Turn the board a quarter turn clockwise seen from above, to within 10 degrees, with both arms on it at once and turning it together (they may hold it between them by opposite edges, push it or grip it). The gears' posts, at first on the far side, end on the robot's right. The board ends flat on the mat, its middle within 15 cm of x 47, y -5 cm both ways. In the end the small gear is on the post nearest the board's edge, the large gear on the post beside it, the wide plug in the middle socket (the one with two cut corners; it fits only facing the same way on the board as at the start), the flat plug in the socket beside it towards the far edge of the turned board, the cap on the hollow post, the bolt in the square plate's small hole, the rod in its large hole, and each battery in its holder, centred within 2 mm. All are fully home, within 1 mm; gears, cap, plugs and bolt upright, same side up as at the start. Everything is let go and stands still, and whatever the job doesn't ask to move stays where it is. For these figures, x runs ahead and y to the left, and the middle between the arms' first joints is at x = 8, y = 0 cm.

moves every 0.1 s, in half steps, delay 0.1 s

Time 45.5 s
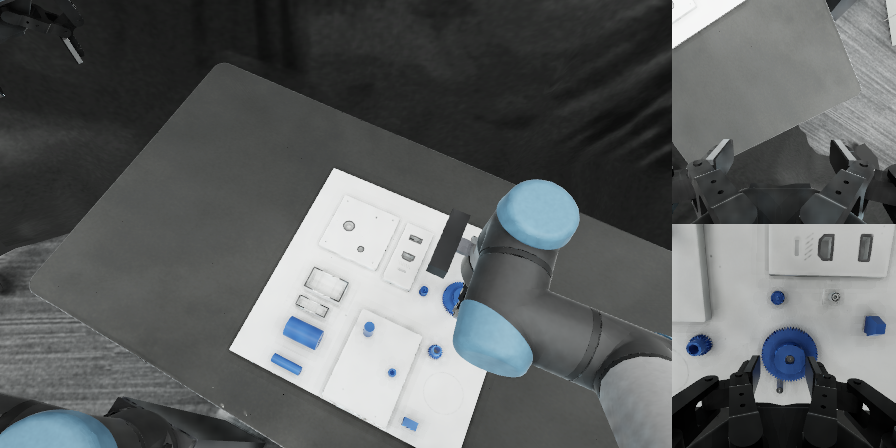C564 R552678308499600500544500590042 L414602351500600500417500444085

R494496496
R494498496
R495500498
R497500497
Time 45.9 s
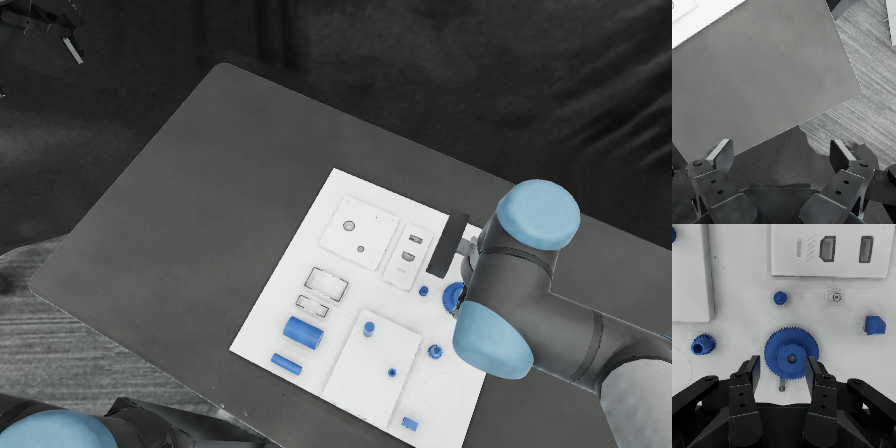C564 R552677307499600500544500590042 L414602351500600500417500444085

hold
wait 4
R487498477
R453498426
R424500375
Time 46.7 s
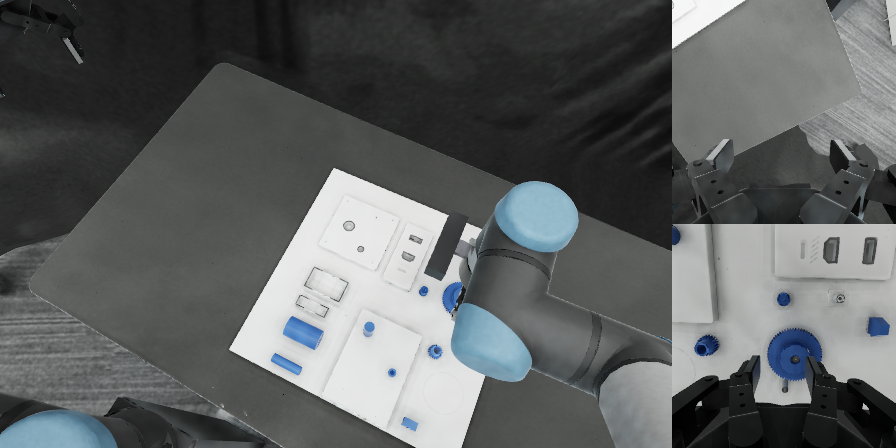C564 R551677305499600500544501590042 L414602351500600500417500444085

R417502363
R434502389
R455502425
R475502460
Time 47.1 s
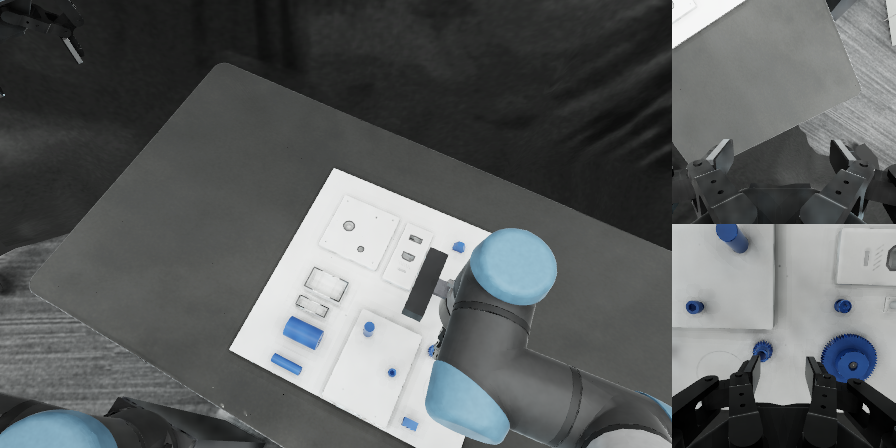C564 R542677291499600500544501590042 L414602351500600500417500444085

R488502481
R494500491
hold
hold
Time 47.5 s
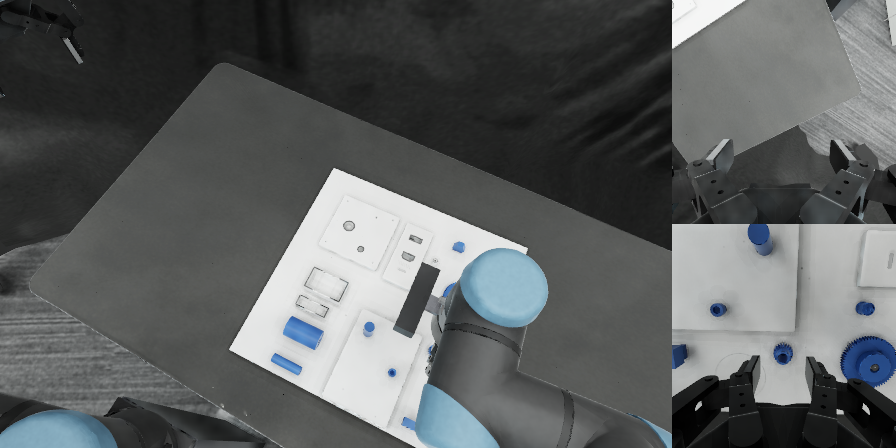C564 R540677288499600500544501590042 L414602351500600500417500444085

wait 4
R501512502
R501532502
R501542502
R500538500
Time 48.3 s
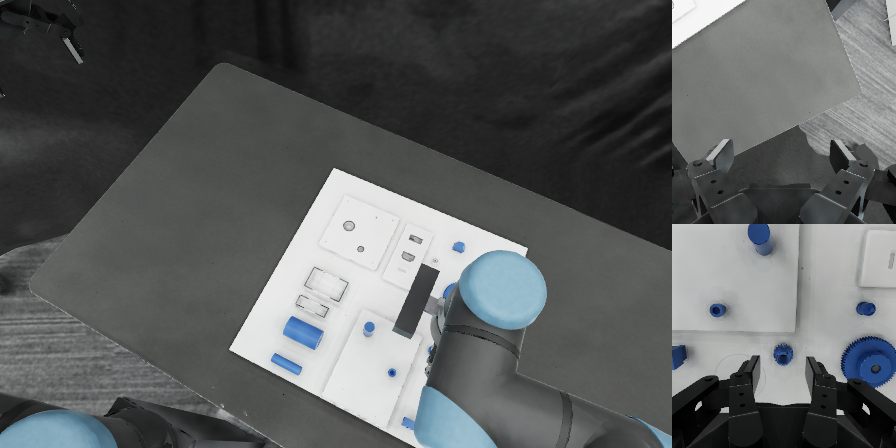C564 R540679288500600500544500590042 L414602351500600500417500444085

R500528500
R499518498
R499510498
R499506498
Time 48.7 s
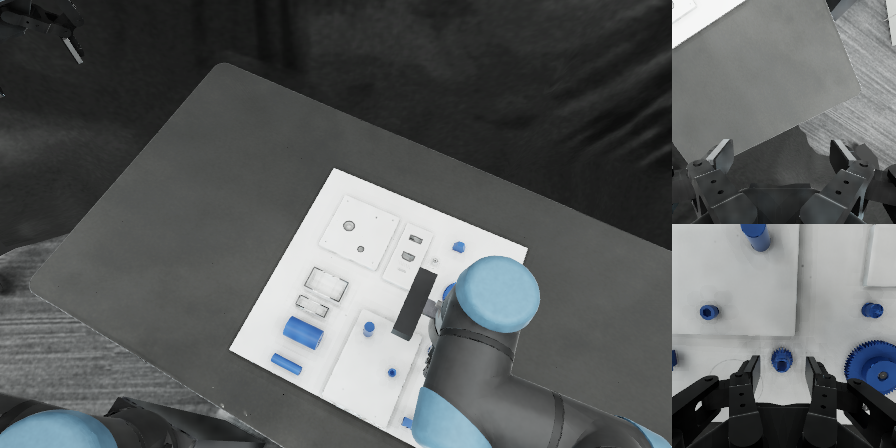C564 R540682289500600500544500590042 L414602351500600500417500444085

R499504498
R499504498
hold
hold
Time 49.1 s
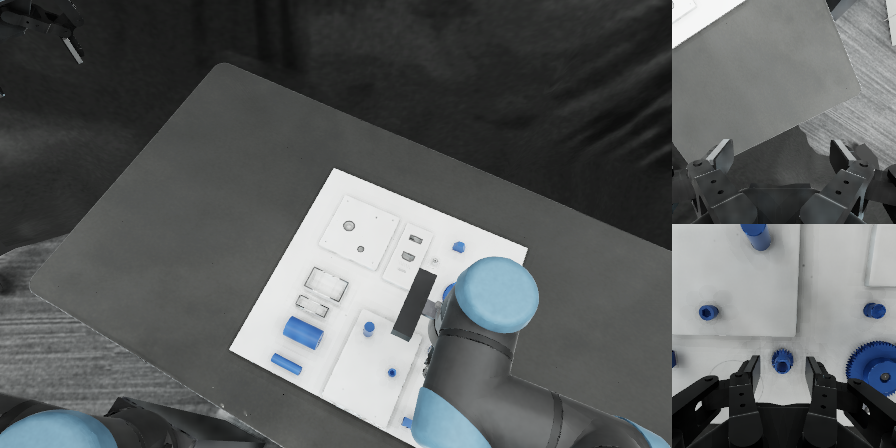C564 R540683288500600500544500590042 L414602351500600500417500444085

hold
hold
hold
R500498500502500499460
R500498500502500499460
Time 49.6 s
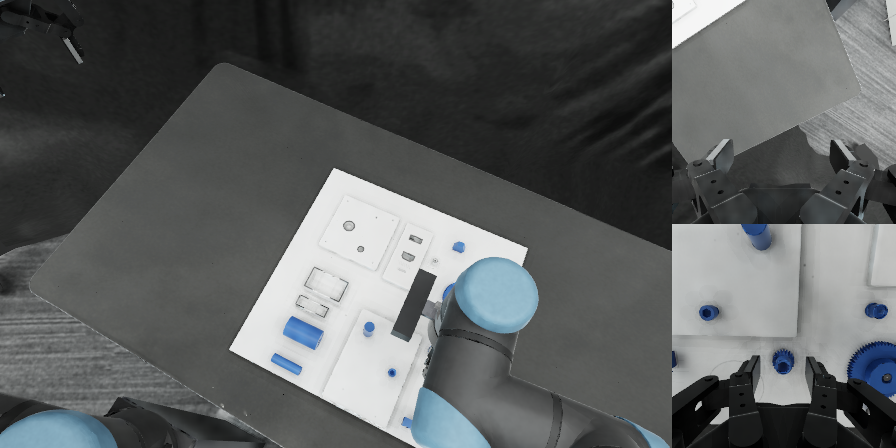C564 R540683288499600500544501590042 L414602351500600500417500444085

R500498500502500499460
hold
R501498502500500500470
R501498502500500500484
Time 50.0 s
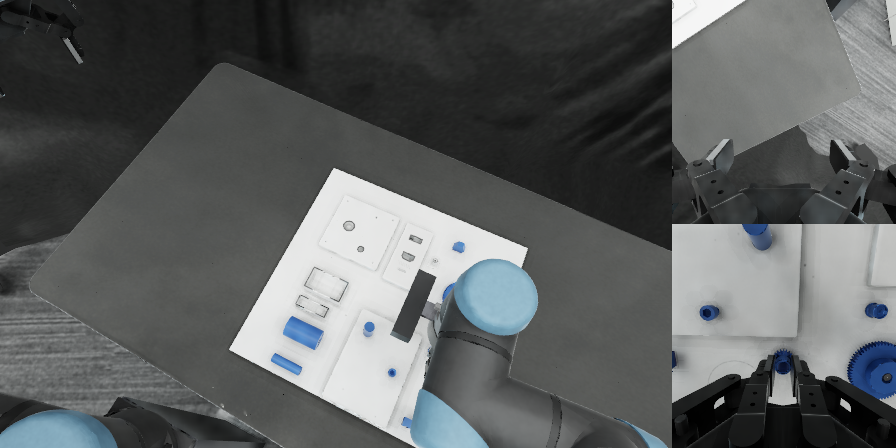C564 R540683288500600500544500590014 L414602351500600500417500444085

R501500502500500500486
R501500502500500500486
R501500502500500500486
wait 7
R499500498
R499494498
R499488498
R500476500
R500468500
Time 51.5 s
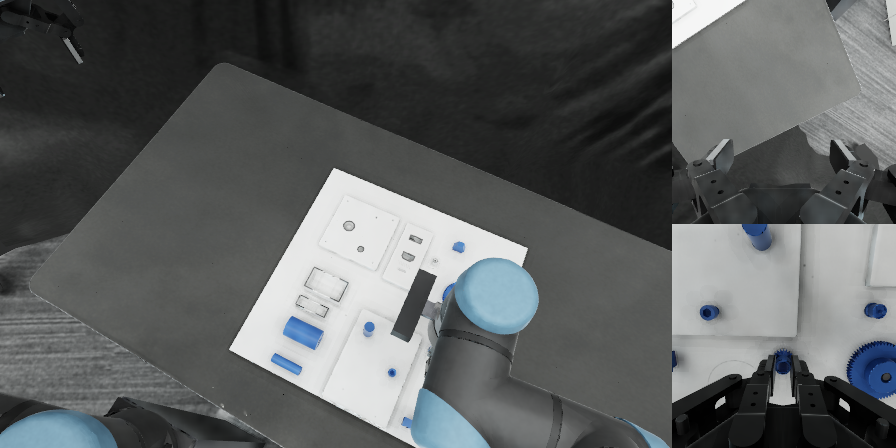C564 R540682288500600500544500590014 L414602351500600500417500444085

R515452511
R528440521
R528448521
R524462516
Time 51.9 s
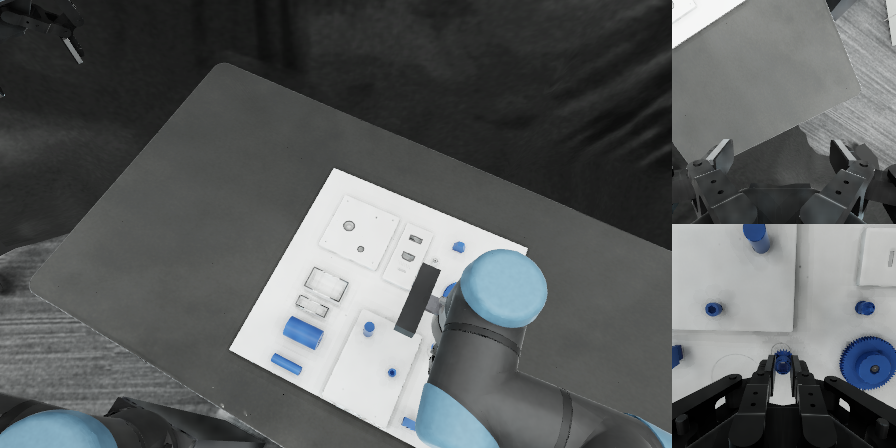C564 R541678289500600500544500590014 L414602351500600500417500444085

R515476511
R509486505
R505492502
R504494500
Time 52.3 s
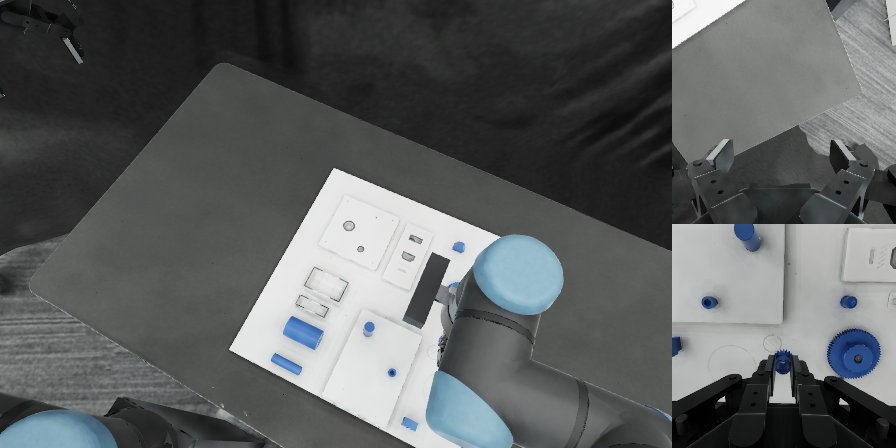C564 R543674291500600500544500590014 L414602351500600500417500444085

R504496500
R503498501
hold
hold
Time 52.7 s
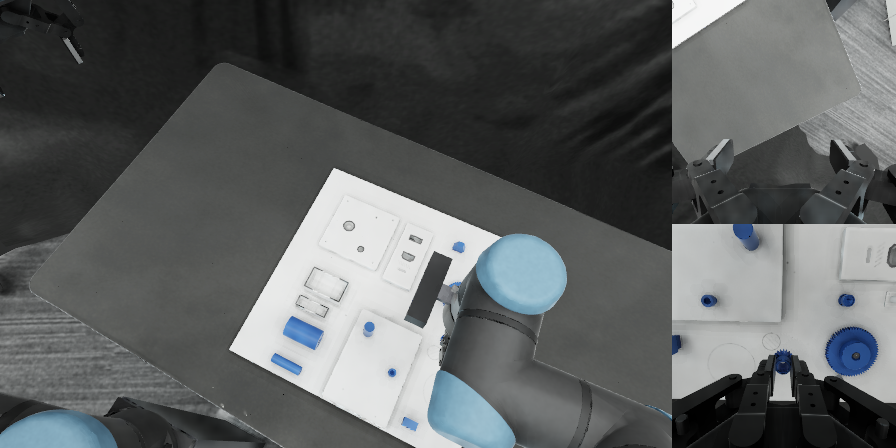C564 R544674291500600500544500590014 L414602351500600500417500444085

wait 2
R533500528
R599500575
R633500595
R620502584
R588504558
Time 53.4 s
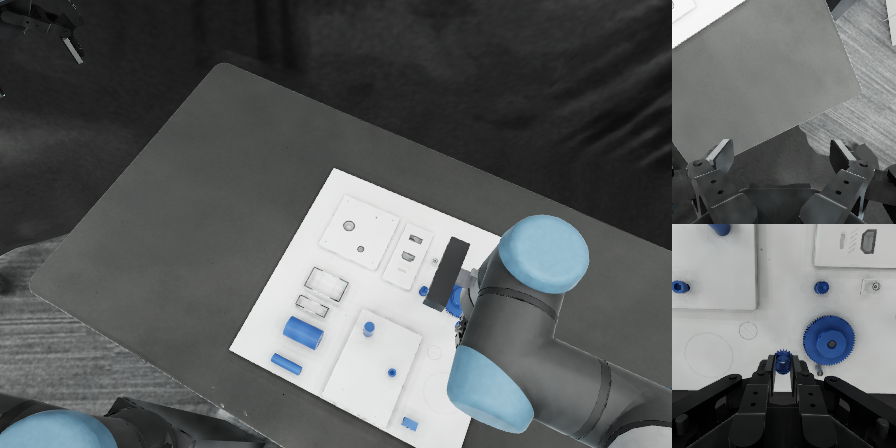C564 R554673299500600501544500590014 L414602351500600500417500444085

R551504531
R525504514
R511504506
R503504501
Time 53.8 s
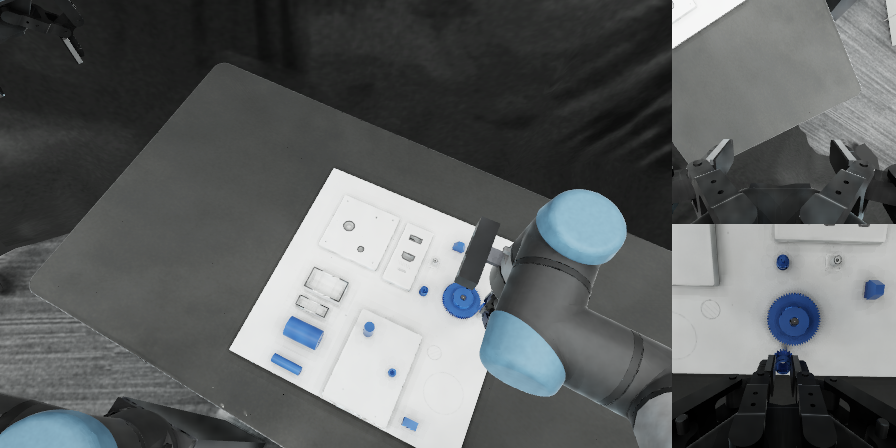C564 R561673303500600501544500590014 L414602351500600500417500444085

hold
R495502498
R495500498
R495500498
R495500498
R495500498
R497498497
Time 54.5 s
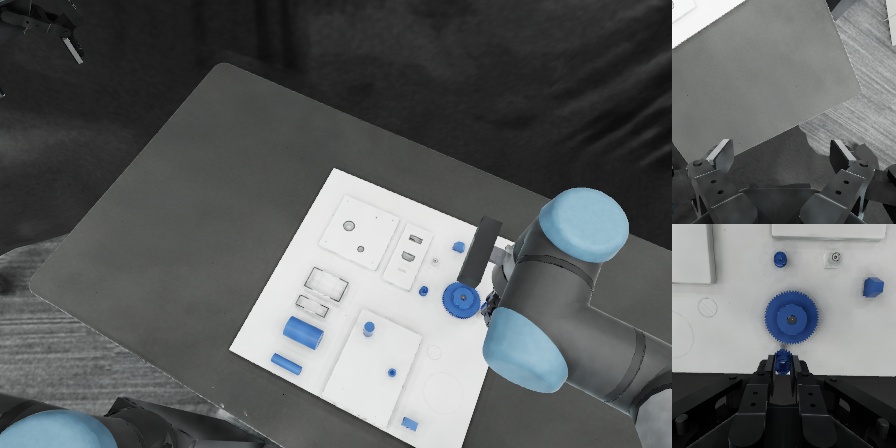C564 R561674303500600500544500590014 L414602351500600500417500444085

hold
hold
hold
hold
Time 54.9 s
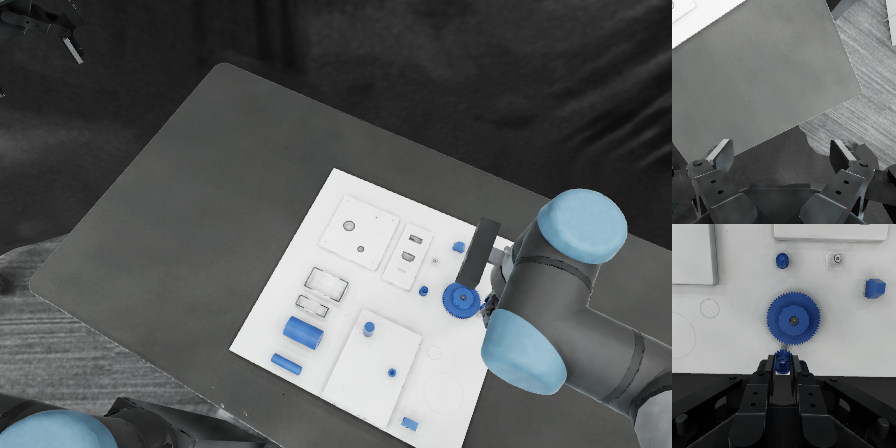C564 R561674303500600500544500590014 L414602351500600500417500444085

hold
R501506502
R500516500
R500520500
R500520500
R500516500
R500510500
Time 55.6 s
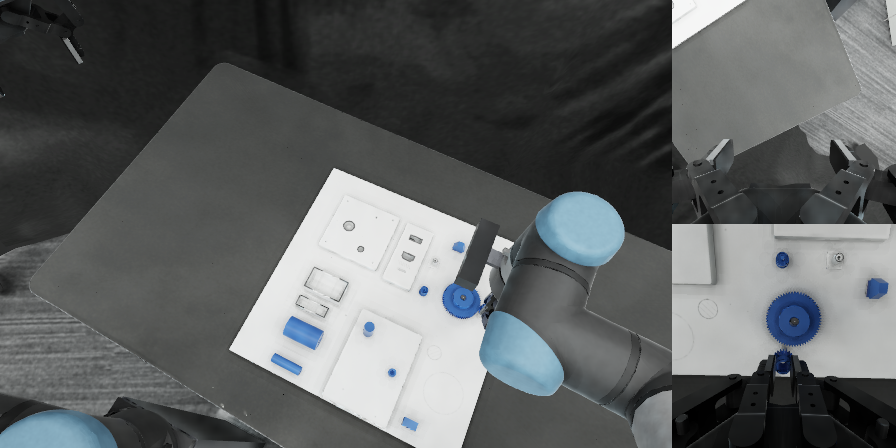C564 R561675303500600500544500590014 L414602351500600500417500444085

R500506500
R500504500
R500504500
hold
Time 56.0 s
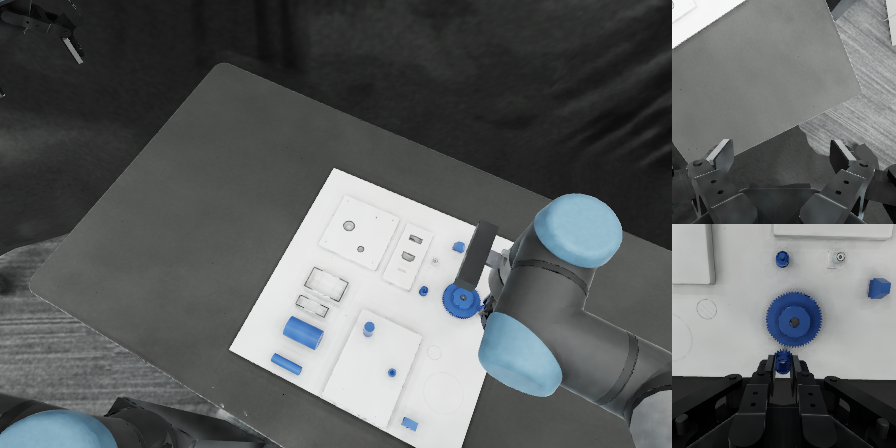C564 R561676303500600500544500590014 L414602351500600500417500444085

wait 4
R500500500
R500502500
R500504500
R500506500
R500508500
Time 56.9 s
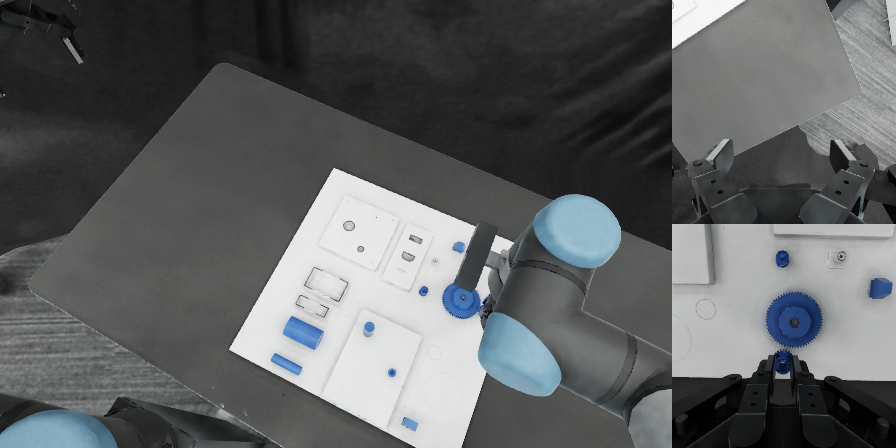C564 R561677303500600500544500590014 L414602351500600500417500444085

R500508500
R500508500
R500508500
R500508500
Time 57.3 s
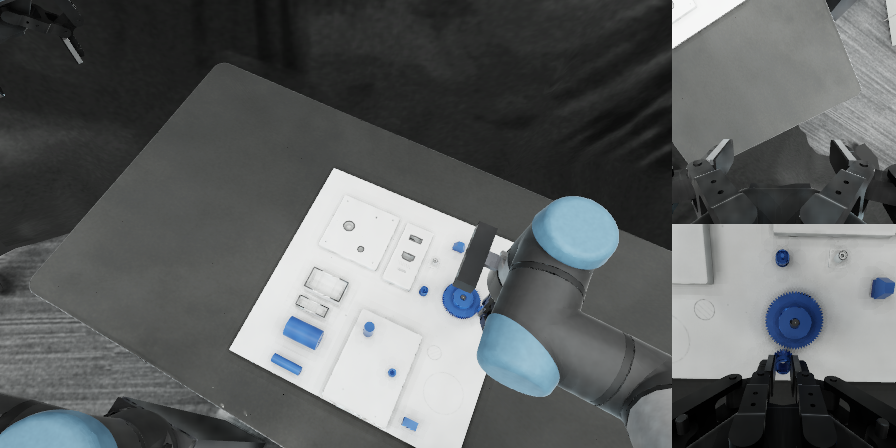C564 R561678303500600500544500590014 L414602351500600500417500444085

R500508500
R500510500
R500512500
R500512500
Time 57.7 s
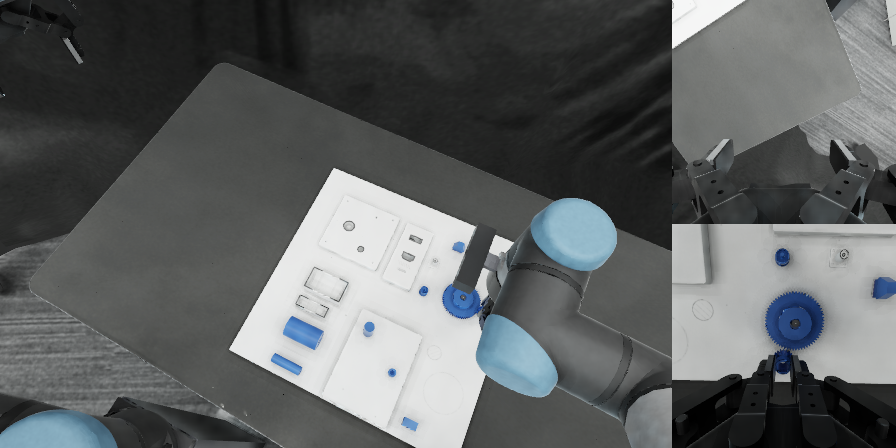C564 R561679303500600500544500590014 L414602351500600500417500444085

R500512500
R500510500
R500510500
R500508500
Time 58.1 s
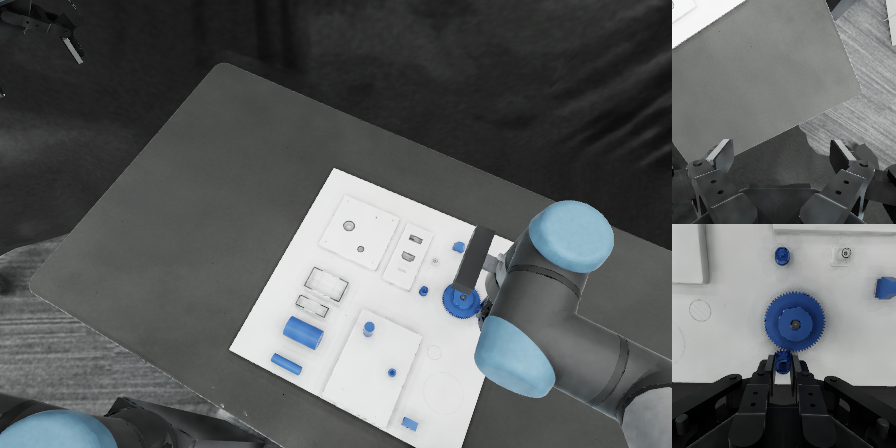C564 R561680303500600500544500590014 L414602351500600500417500444085

R500508500
R500508500
R500508500
R500508500
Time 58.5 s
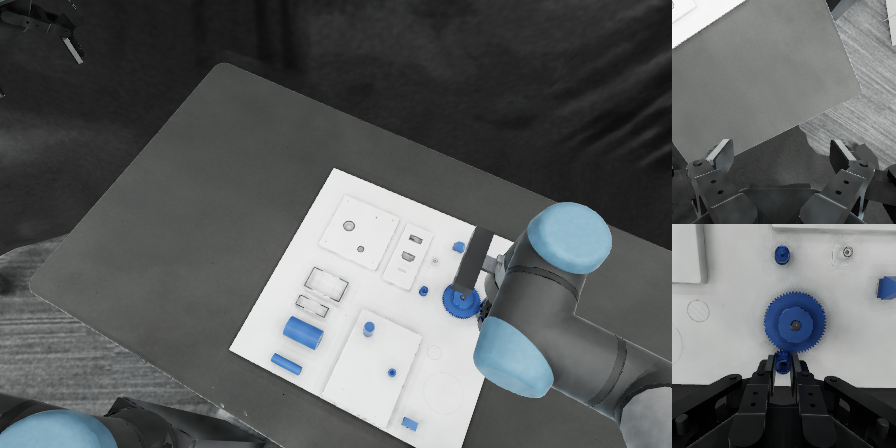C564 R561681303500600500544500590014 L414602351500600500417500444085

R500506500
R500506500
R500506500
R500506500
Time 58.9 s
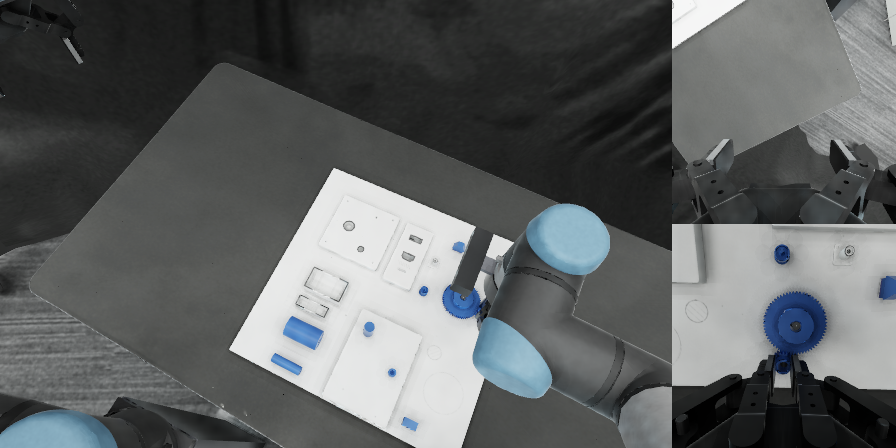C564 R561682303500600500544500590014 L414602351500600500417500444085

R500506500
R500506500
R500506500
R500506500
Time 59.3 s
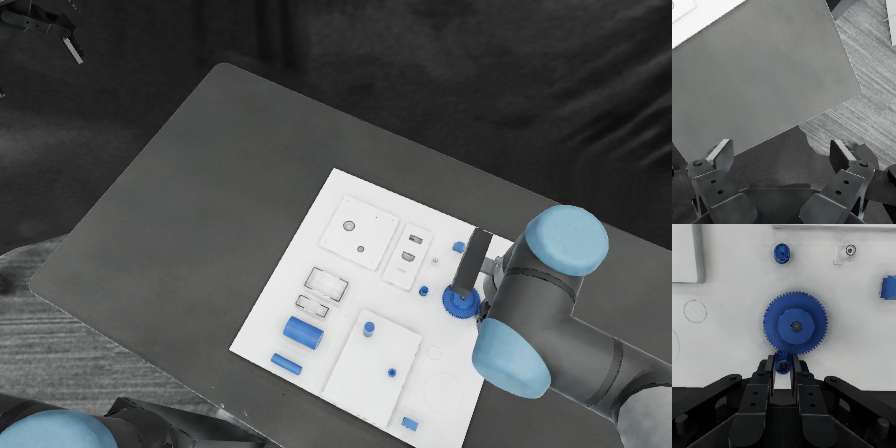C564 R561682303500600500544500590014 L414602351500600500417500444085

R500506500
R500504500
hold
hold
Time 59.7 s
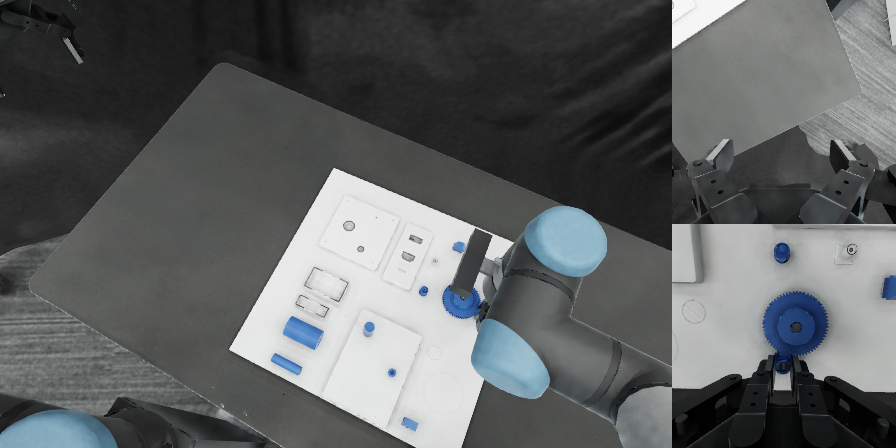C564 R561683303500600500544500590014 L414602351500600500417500444085

hold
R500502500500500500514
R500500500500500500513
R500500500500500500513
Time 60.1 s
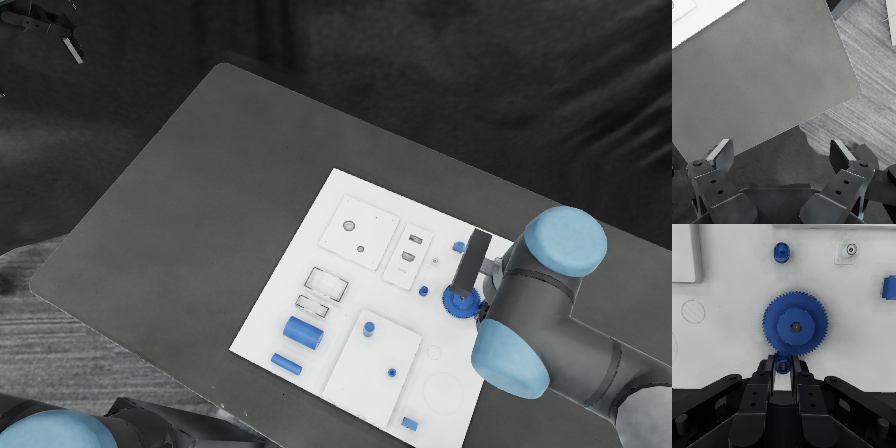C564 R561683303500600500544500590014 L414602351500600500417500444085

R500500500500500500513
R500500500500500500509
hold
hold
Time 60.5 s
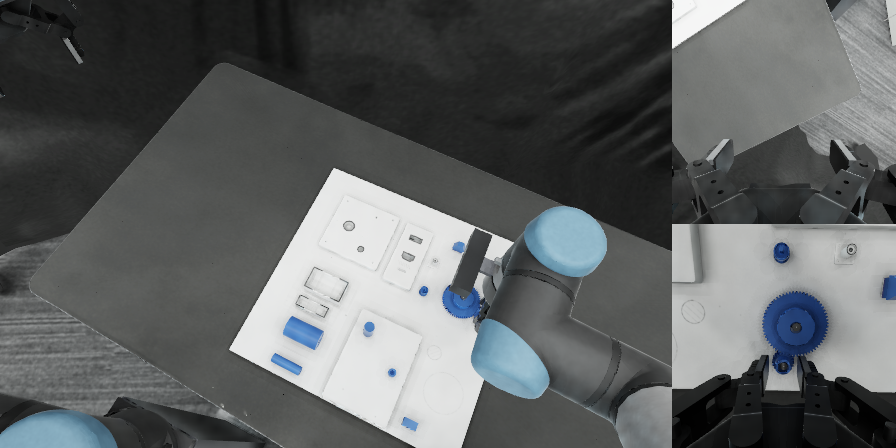C564 R561683303500600500544500590028 L414602351500600500417500444085

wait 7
R500494500
R500488500
R500482500
R500478500
R491468506
R482460509
R483466511
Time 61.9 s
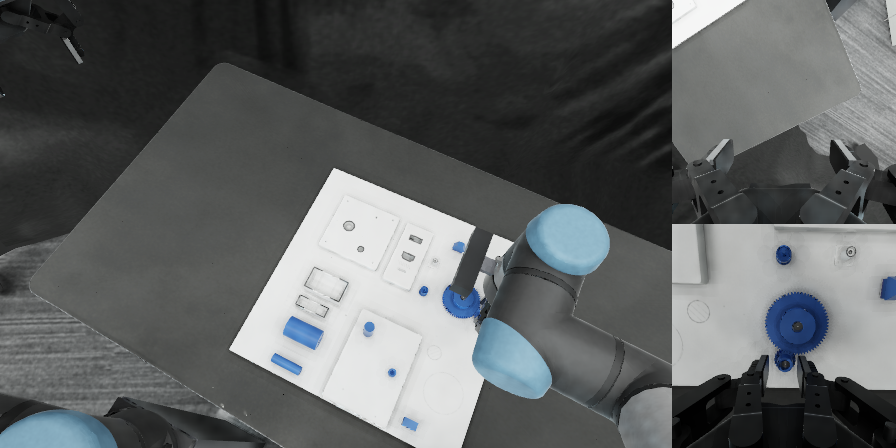C564 R560680303500600500544500590028 L414602351500600500417500444085

R487474510
R492482507
R498488505
R500492504
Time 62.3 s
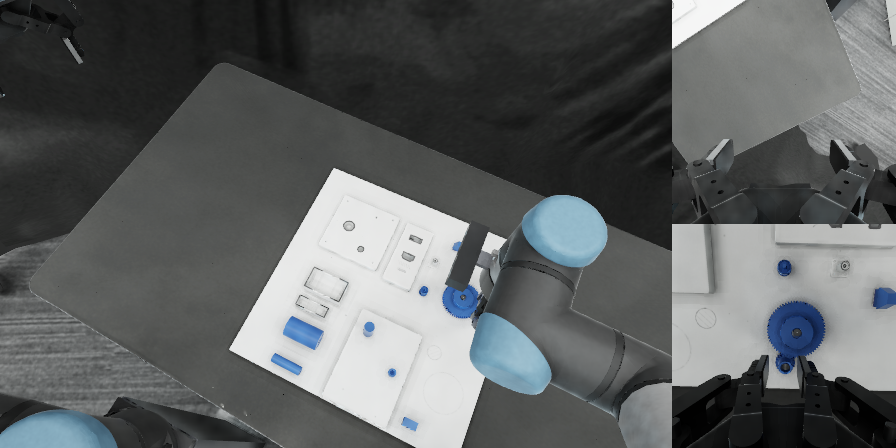C564 R558678304500600500544500590028 L414602351500600500417500444085

R501494504
R501496502
hold
hold
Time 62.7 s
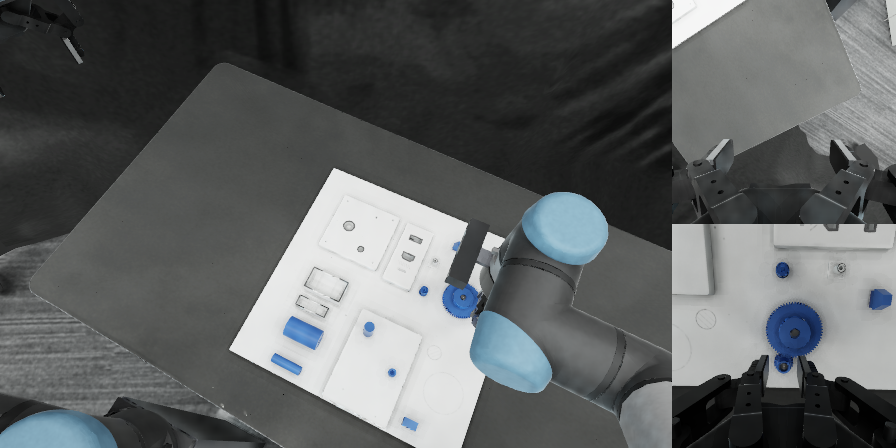C564 R558677304500600500544500590028 L414602351500600500417500444085

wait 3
R477502513
R421502540
R366502564
R348502567
R374502552
